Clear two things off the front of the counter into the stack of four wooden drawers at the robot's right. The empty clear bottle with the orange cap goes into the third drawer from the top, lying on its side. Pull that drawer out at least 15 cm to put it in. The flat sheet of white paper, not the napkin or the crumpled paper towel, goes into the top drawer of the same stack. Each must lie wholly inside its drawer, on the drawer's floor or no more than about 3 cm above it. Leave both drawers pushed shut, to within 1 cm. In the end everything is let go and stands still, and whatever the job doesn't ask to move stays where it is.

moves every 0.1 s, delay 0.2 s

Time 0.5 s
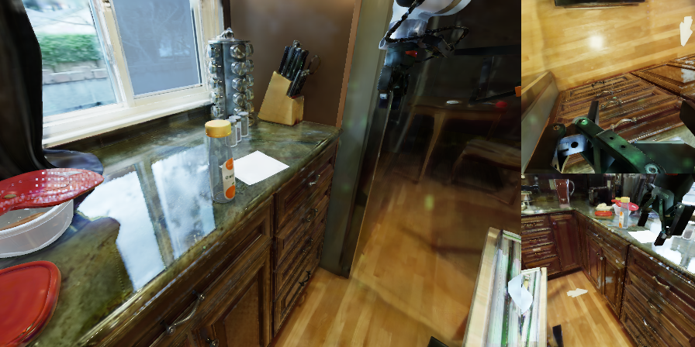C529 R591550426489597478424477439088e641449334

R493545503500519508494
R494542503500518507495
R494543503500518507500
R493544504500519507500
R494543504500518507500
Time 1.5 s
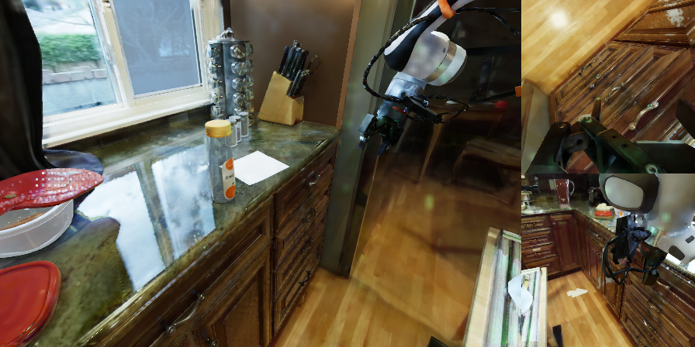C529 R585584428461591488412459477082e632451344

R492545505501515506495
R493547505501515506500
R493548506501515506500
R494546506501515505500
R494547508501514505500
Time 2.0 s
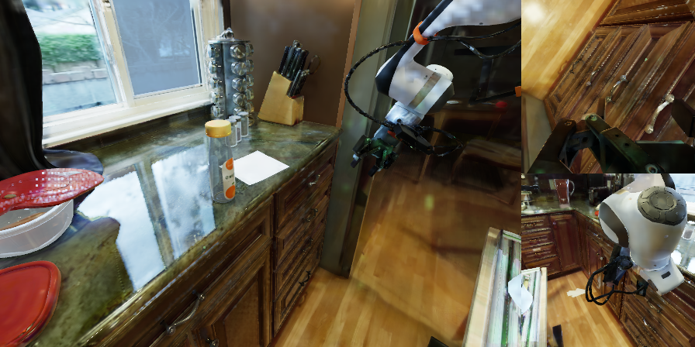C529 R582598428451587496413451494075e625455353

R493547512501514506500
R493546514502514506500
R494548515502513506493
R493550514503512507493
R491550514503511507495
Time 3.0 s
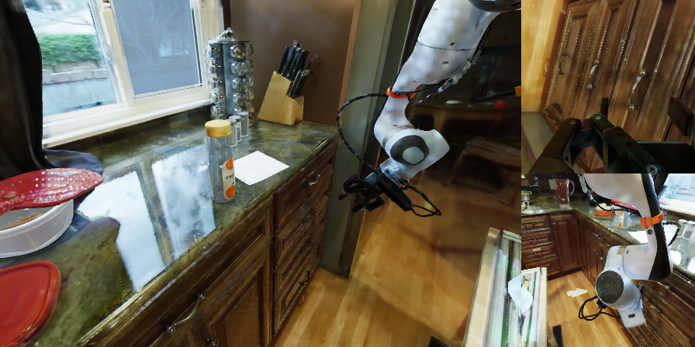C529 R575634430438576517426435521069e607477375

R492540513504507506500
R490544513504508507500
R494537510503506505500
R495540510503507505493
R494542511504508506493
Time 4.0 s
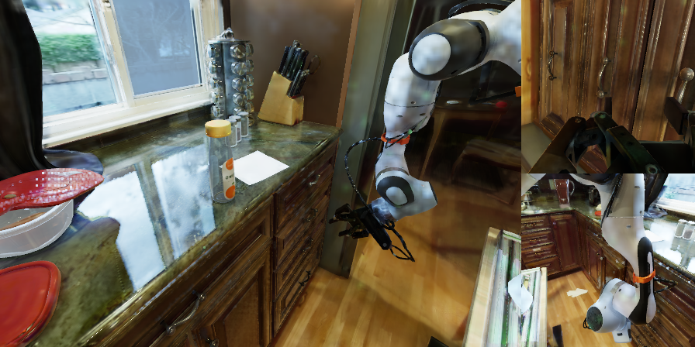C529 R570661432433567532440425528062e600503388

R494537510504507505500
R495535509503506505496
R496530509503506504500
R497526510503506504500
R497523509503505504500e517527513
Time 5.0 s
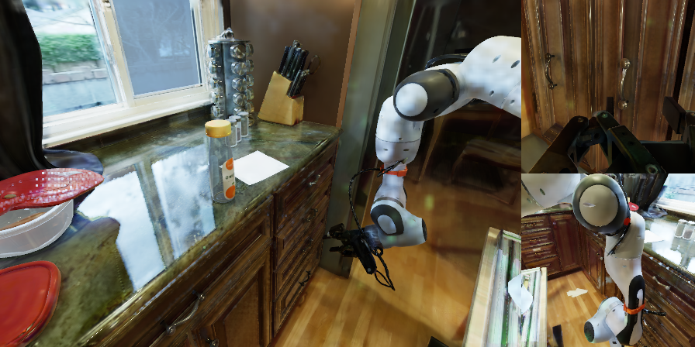C529 R567681433431558543451419532058e602525395

R498512506502503502500e517515509
R499509505502503501500e519512510
R501506506502503501500
R503504506
R503503506
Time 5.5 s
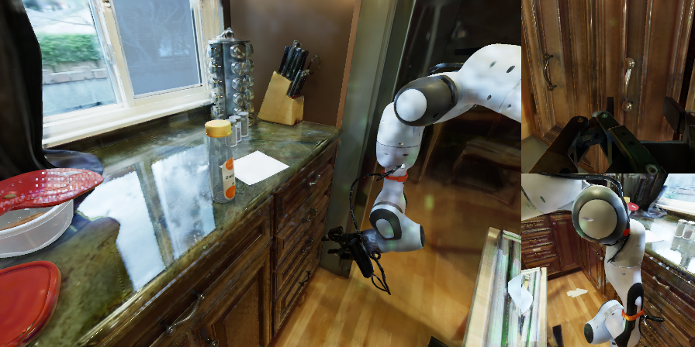C529 R566684434431556545454417532058e604529396

R501503504
R500503503
R501503502
R502503502
R502502501
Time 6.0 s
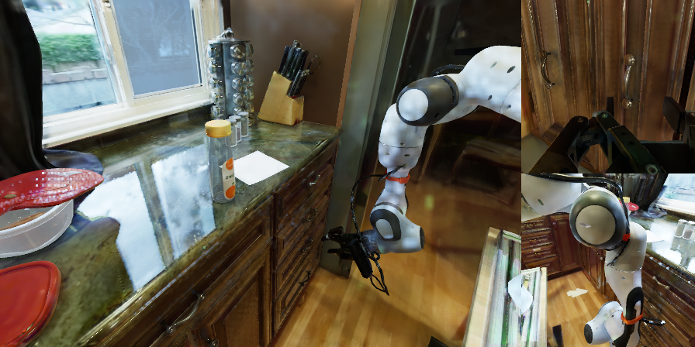C529 R566685435431555547455417532058e607530398

hold
hold
hold
hold
R490508505500499500476
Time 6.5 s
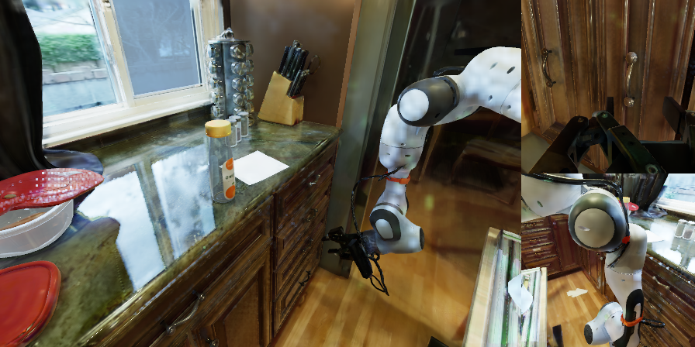C529 R566685435432555547455417532058e608531398

R480517511500499500476
R473522514500499500479
R472525514500500500488e497529497
R475524512e499529497
R480521511
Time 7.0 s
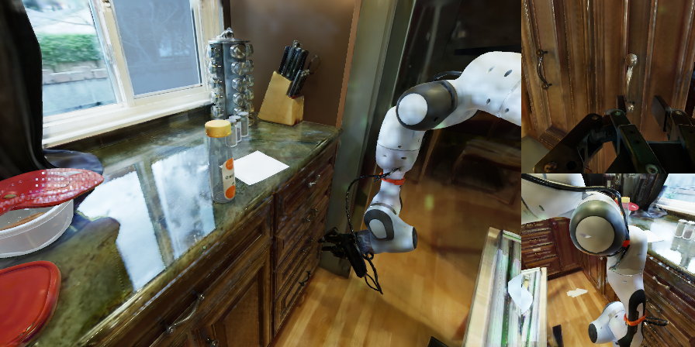C529 R561689439431556547454417531034e608535398

R486517510
R491514510
R492512508
R492511507e506514500
R492510505e506513501
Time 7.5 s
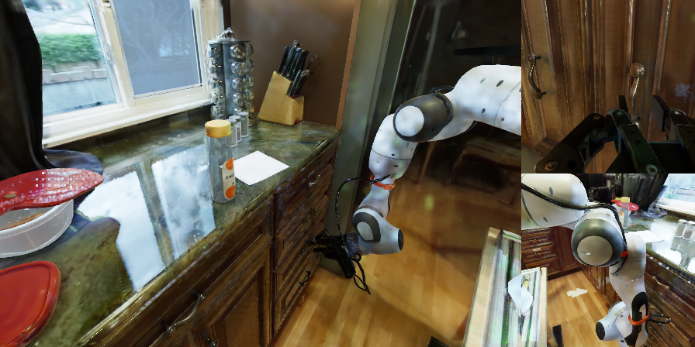C529 R555694442431556547454417531034e607541397

R494508504
R495507504
R494508503
R495506501
R495505500
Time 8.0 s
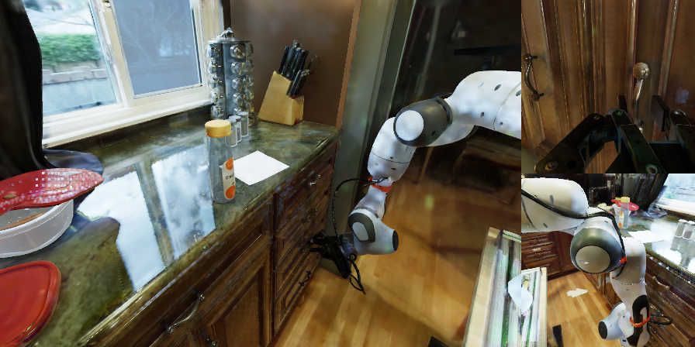C529 R553696444432556548454417532034e608545397

R497504499e505505501
R498503498e505504501
R498502498
R499502498
R499502497
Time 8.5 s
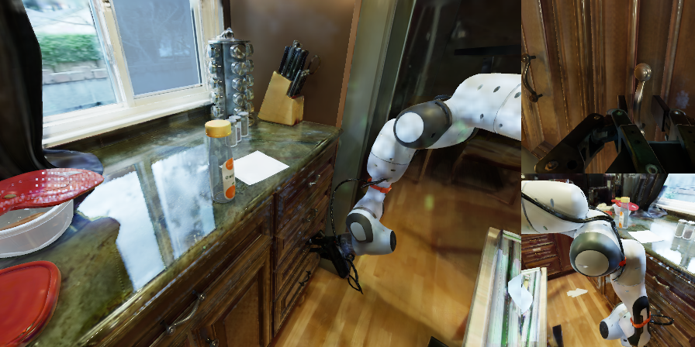C529 R552697445432556548454417532034e609546397

R499501498
R499500498
hold
hold
hold
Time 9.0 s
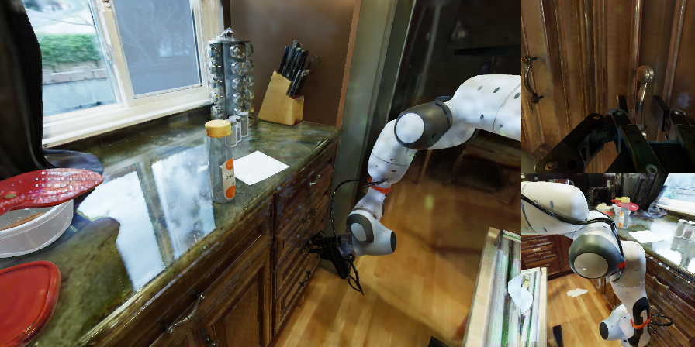C529 R552698444432556547454417532034e610547397

hold
R500499501500500500491
R499498501500500500491
R499498501499500500484
R499498500499500500491
R499498500499500500493
hold
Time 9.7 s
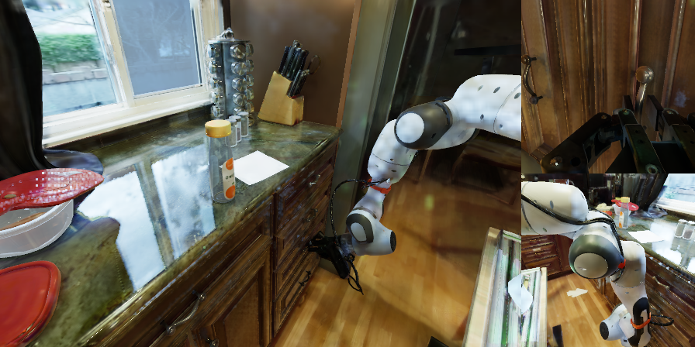C529 R552697445432556547454417532015e610547397

hold
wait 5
R500498500500500500485
R500498500500500500485
R501499499500500500488
R501500499500499500490
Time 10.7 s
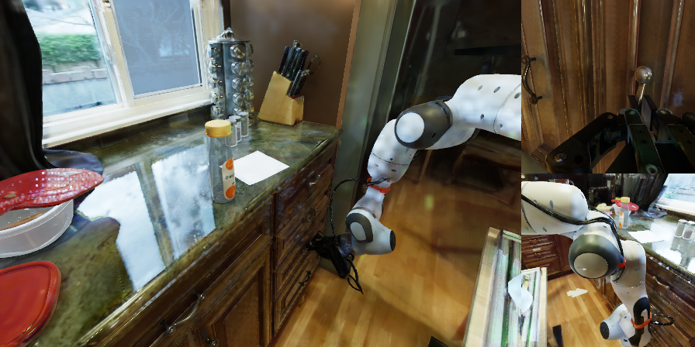C529 R551697445432556547454417532010e610546397

R501500499500499500490
R501500499500499500490
hold
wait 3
R507500495
R512500491500500498490
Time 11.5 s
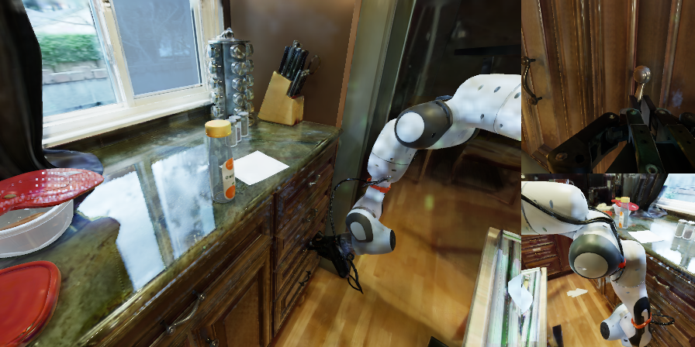C529 R551697445431556547455417533010e610546397

R525500483499500497490
R536500475499500496490e515485509
R535500476499500496490e516486509
R540500473499500496490
R543500471499500495490
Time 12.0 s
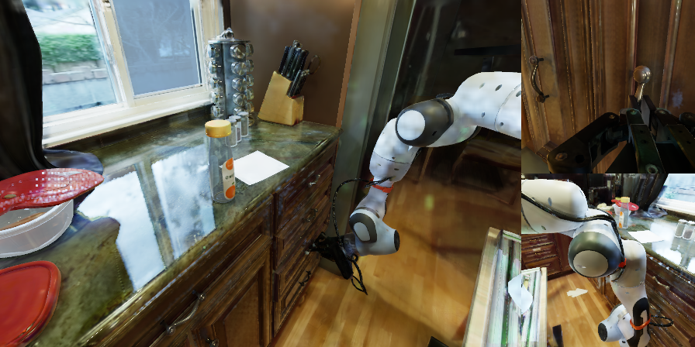C529 R555697442432557546454418534010e611545398

R542500472499500495490
R545500470499500494490
R547500469499500493490
R543500471499500494490
R545500470499499494490
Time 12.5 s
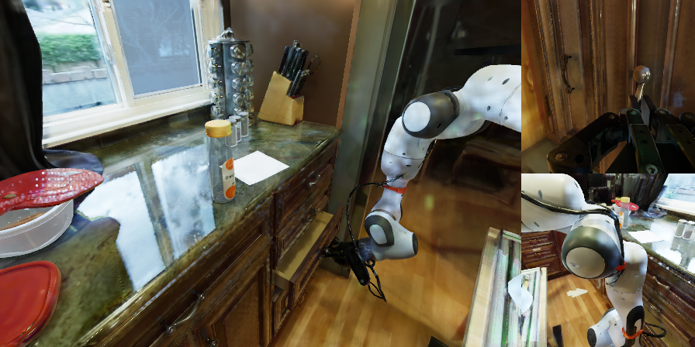C529 R569697433434561544451421537010e616540401

R546500469499499494490
R543500472500499494490
R544500471500500493490
R541501473500500494490
R538501475500499494490e517495505
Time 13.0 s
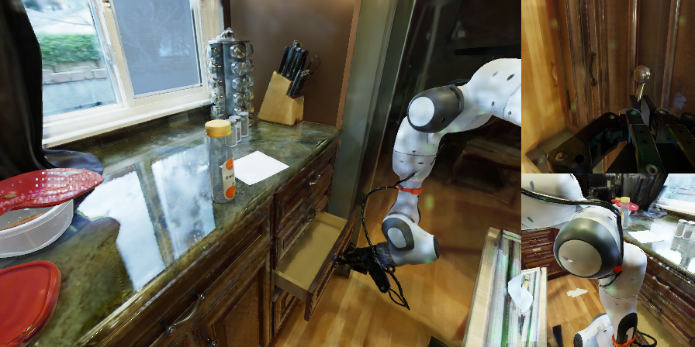C529 R581697424436565541448424539011e620537402

R532501480501499495490
R528501483501499495490
R524501485502499495490
R520501488502499496490
R518501490502499496490
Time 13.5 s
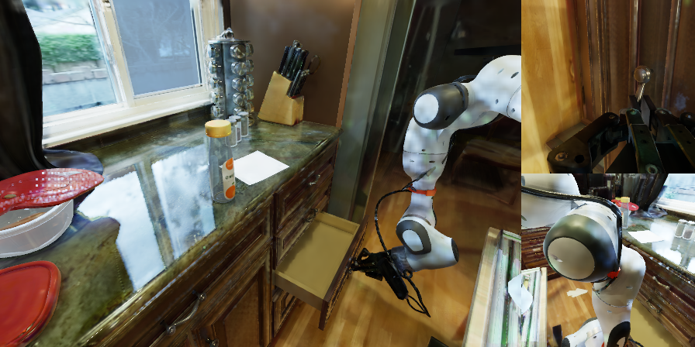C529 R592697416439568540445427541011e624535403

R516501491502499496490
R514501492502499496490
R514501492502499497490
R514501492502499497490
R514501492502499497490
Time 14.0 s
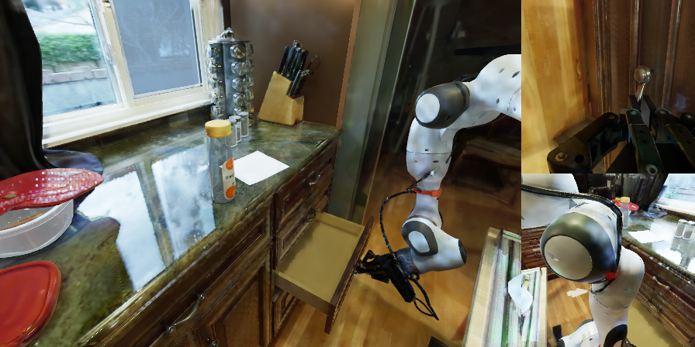C529 R596697414440570539444428542011e625535404

R512501493502499497490
R510501495502499497490
R508501496502499497490
R507501497503499497490
R507501497503499497490
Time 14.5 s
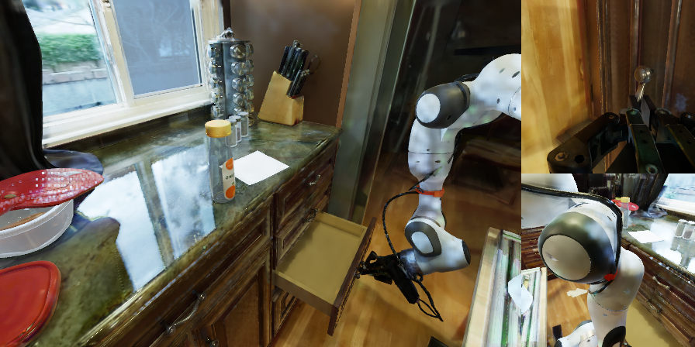C529 R598697413440570539444429542011e626535404

R507501497503499497490
R506501497502499497490
R505501498
R503501500
hold
hold
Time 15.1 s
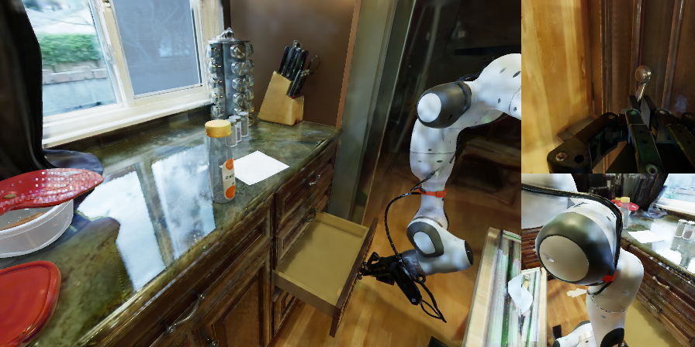C529 R599697412441571539442429540011e627535404

R499501502
R499501502
R499501502500501500514
R499501502500501500512
R499501502500501500512
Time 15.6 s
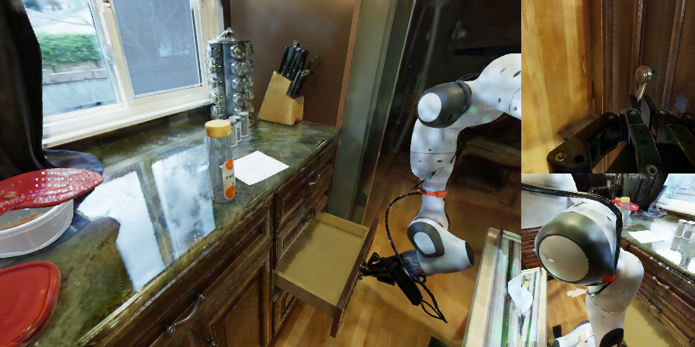C529 R600697411441571539441429540011e627535404

R497500502499501502505
R496500502
R496500502
R496500502
R496500502
R496500502
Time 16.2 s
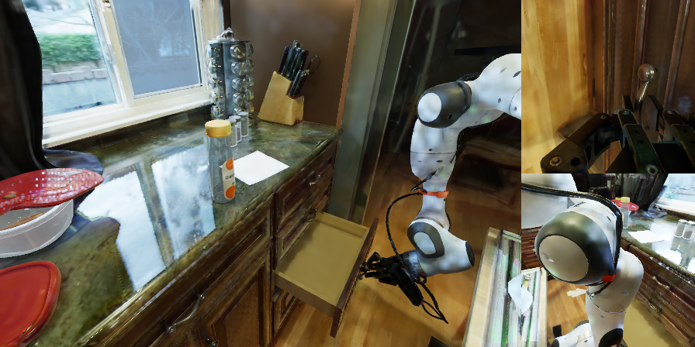C529 R600697411442571540441430540024e627535404

R497500501
R497500500
R504491495497499496500
R511481491495500492500
R510458490494494489505
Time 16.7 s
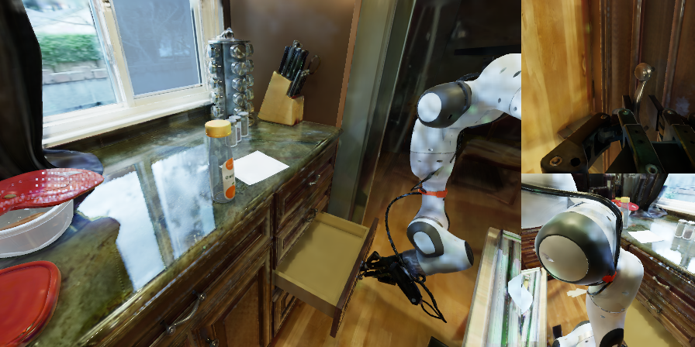C529 R600697412442571540442430541024e626532404

R508435492494489489505
R503417493495485490510
R503430495496489493506
R503427492496489493500
R492428487492492498506
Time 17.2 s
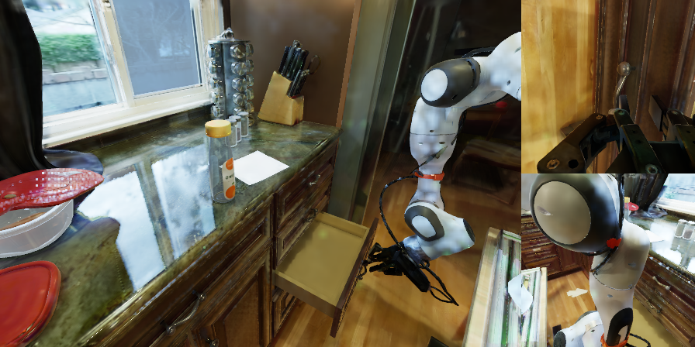C529 R601682411446579528430439537035e624517402

R482425483487495503506
R471423481483499507512e504427468
R465422480481503510507e508431466
R463423480480505511512
R464424478479506512506
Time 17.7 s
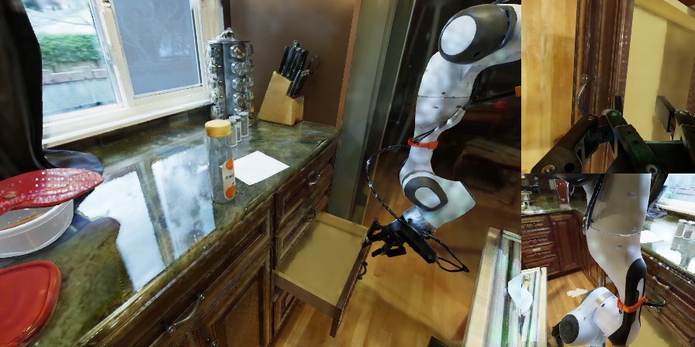C529 R592659407440579511431441543048e623494394

R465425479478507512511
R466425480478507512506
R465424481479508513512
R464424480479508514507
R464424480478507514512
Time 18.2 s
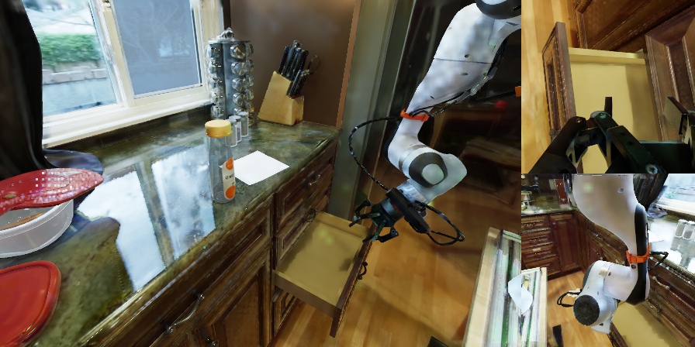C529 R575635401428569494444447563062e625477383

R464425479478507514506
R464426480478507514511
R464426481478507514506
R464427481478507514512
R464428481478507514507
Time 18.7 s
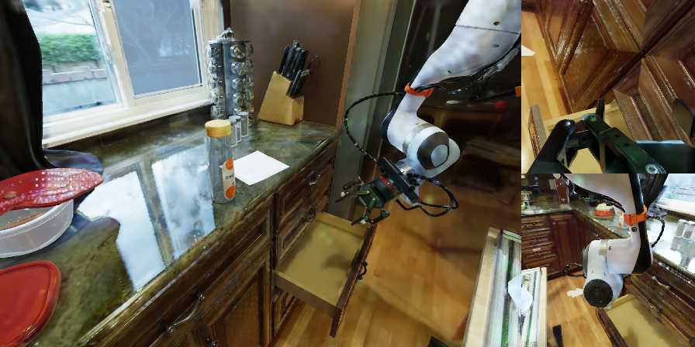C529 R558611396416551483459458581081e627465371

R460433480480506512506
R456437480482506511500
R451442481484507510500
R447445480485507510500
R445448479486506509500
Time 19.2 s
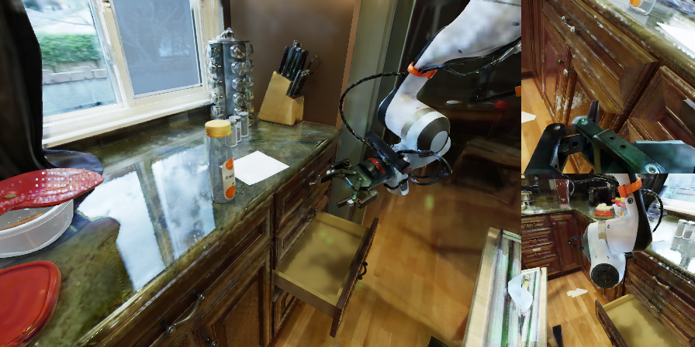C529 R542590390408533477468474591088e627459362

R444449479486506509500
R443449481486506509500
R442448484486506509500
R441448485486506510500
R440448486486506510500
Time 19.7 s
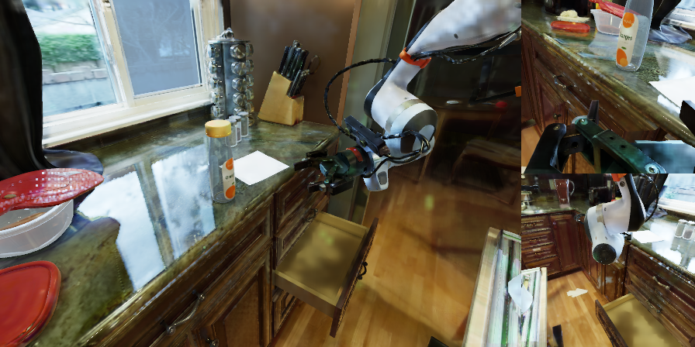C529 R517572380404516478476490597088e623456354

R459462492490505507500
R477475499494503504500
R493487506497503502500
R499492510499504501500
R500493510499504501500
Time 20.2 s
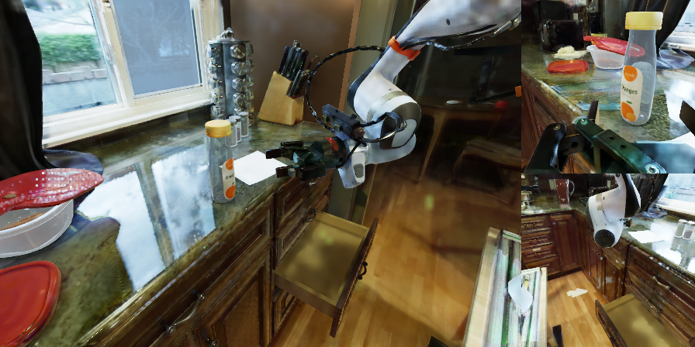C529 R502560374403506479479500598088e620456350

R501493509500503501500
R501494507
R501495505
R501496503
R501498501
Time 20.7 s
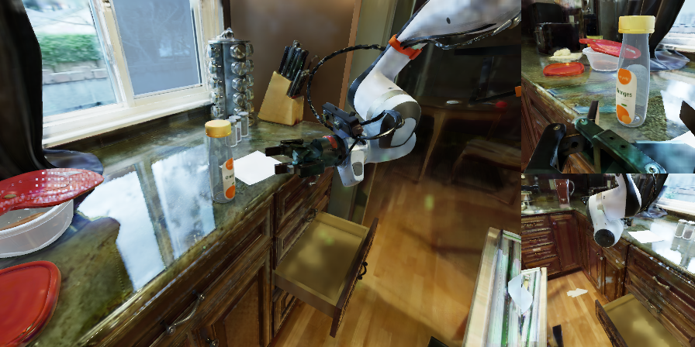C529 R502559376402506481481501598088e620455350

hold
hold
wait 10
R485500498
R470501496
R470501496
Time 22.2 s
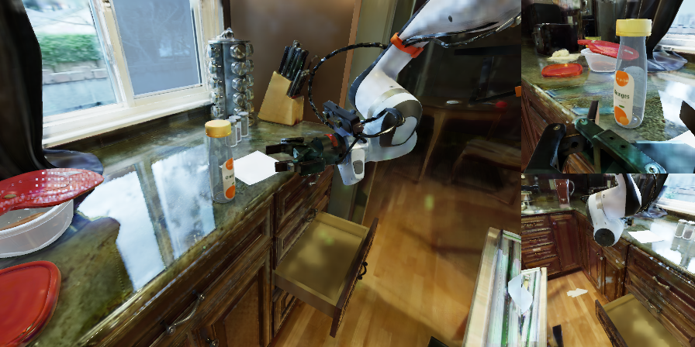C529 R502559376402506482482501598088e620455349

R460505495
R456508496
R459510498
R460510498
R464511499
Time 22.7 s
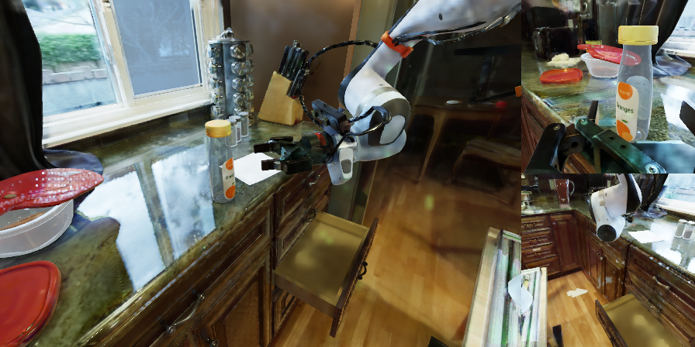C529 R493557374402504481481501598088e617457351

R467511500
R470511499
R476511500
R479510500
R480510500
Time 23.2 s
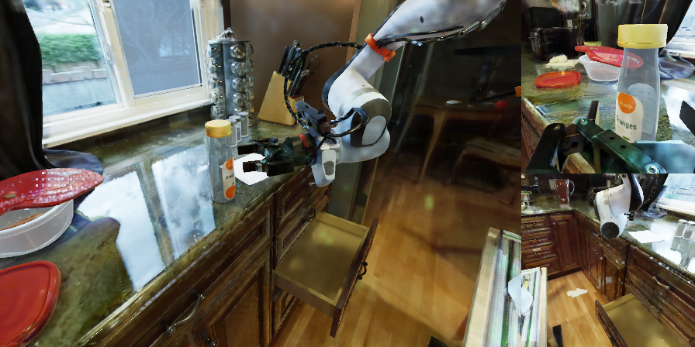C529 R484557373402504481481502598088e614460355

R480509500
R480509499
R480509498
R481510498
R484510499
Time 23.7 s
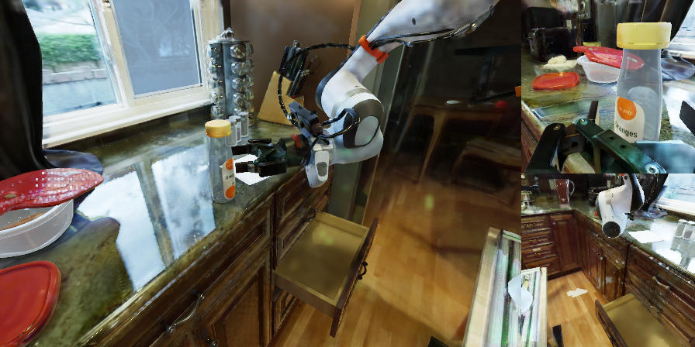C529 R481557373402504481481502598088e613461357

R486510500
R488510501502501499460
R489509501502501499460
R490509500502501498460
R490509500502501498460
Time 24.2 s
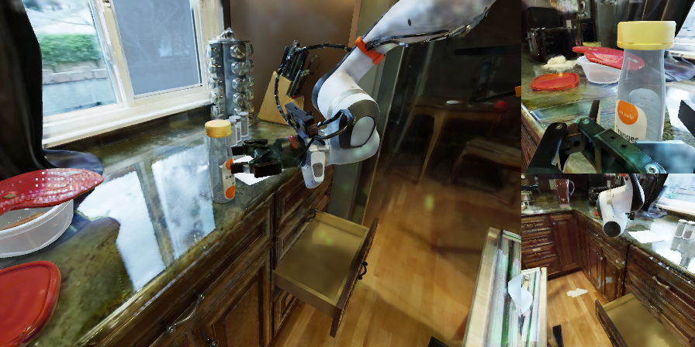C529 R479558373402504481481502598076e611462358

R491507499501501499460
R493505499501500499460
R497504500500500499460
R500504501500500499460
R502504501500500499460
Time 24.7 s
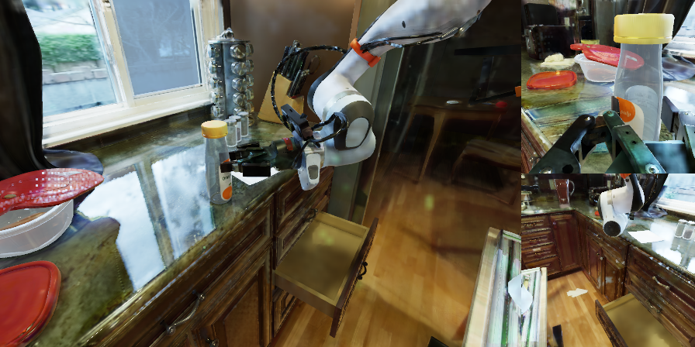C529 R477559372402505482482501598048e610463359

R502504500
R503504500
R503504500
R503504500
R503504500
R503504500
R503504500
R503504500
R503504500
R503504500
R503504500
R503504500
R503504500500500499523
R503504500500500499523
R503504500500500499523
